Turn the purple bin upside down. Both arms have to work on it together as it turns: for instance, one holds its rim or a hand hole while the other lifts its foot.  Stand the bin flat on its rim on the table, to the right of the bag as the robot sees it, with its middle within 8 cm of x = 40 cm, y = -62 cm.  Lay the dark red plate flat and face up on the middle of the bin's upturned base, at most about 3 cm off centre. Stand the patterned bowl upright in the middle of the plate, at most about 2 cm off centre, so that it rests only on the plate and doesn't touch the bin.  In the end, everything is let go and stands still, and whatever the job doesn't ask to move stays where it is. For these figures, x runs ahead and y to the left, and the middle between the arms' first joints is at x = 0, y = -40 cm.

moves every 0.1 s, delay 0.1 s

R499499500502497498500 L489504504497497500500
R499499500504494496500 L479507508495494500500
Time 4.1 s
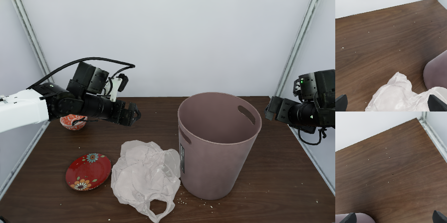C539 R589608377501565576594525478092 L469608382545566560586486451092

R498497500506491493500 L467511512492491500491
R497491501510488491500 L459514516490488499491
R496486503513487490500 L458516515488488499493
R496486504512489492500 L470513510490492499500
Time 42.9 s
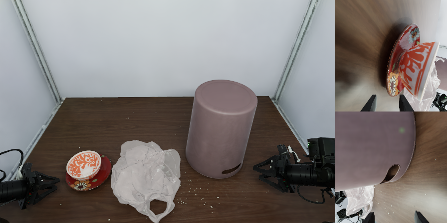C539 R573646350430555545555582485049 L410655347563556553542417537025

R501477503509496496505 L504490501505501495500
R501478503509497497505 L504491501504501495500
R501477504509497497500 L504493500503501496500
R501476505510497497500 L503495500501501497500
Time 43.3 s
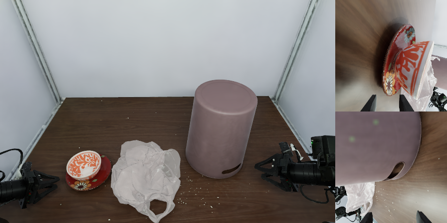C539 R573643349431556545558581489054 L410653347565552555540415534025

R501477506510497497500 L502498499
R501480506509497497500
R500483506507498498500
R500484506507498499500
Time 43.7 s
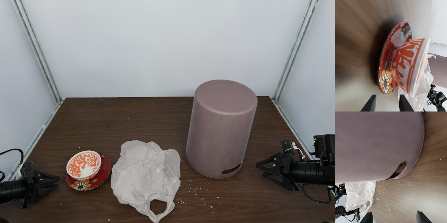C539 R574641349431556546559580492054 L411652347567550555538414533025

R500483507507498499500
R500483507507498499500
R499485507507498499500 L498500501
R499490504505498500500 L498500501
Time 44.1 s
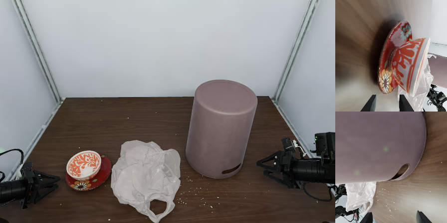C539 R574639350432555548560580494054 L411652347567550554538414534025

R499497501 L498500501
L499500502
R498498500
R498498500
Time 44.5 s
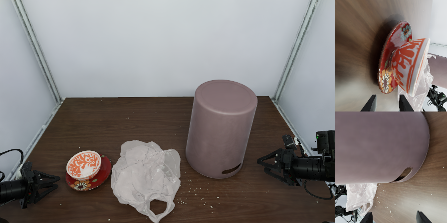C539 R574638351432554549561579497054 L411652347567550554537414534025

R498499500
hold
hold
hold
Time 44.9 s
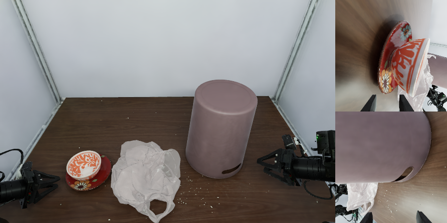C539 R574637351431554548560580498054 L411652347567550554537414534025

hold
hold
hold
hold
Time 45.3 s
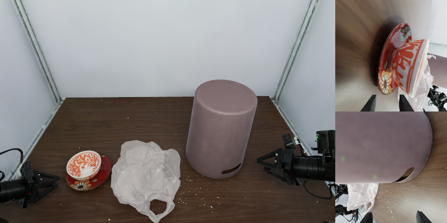C539 R574637351431553549560580499054 L411652348567550555538414533025

hold
L502508501500500501507
L504515502500500501507
L507521504500500501505
